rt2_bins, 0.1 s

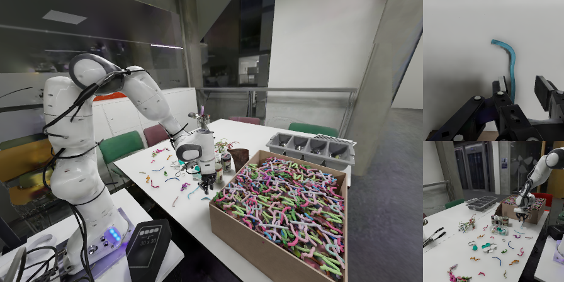R 431 -198 71, 0 0 -100, 100 9 0, 36. Camera 6 -647 641, 66 63 -41, 66 -74 -7

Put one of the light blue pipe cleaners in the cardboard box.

0 128 128 119 128 128 128 149
